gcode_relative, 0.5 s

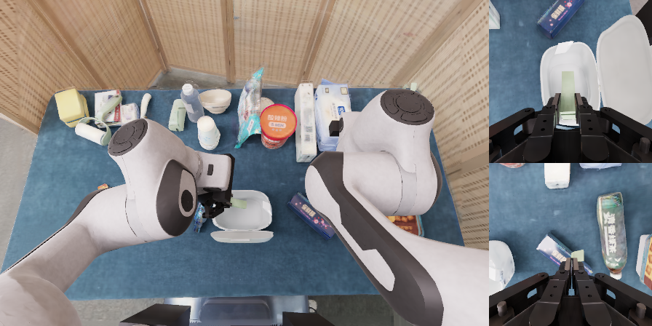R 454 -231 204, -2 -3 -100, 2 -100 3, 1. L 392 38 194, -5 -38 -92, -100 3 4, 17. Camera 253 -11 839, 34 1 -94, 6 -100 1

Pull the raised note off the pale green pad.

T1 G91 G1 X0.8 Y-13.3 Z0.0 A0.1 B0.0 C0.4 S0.0
T2 G91 G1 X-4.4 Y-20.2 Z-3.6 A5.7 B-0.3 C0.5 S0.3
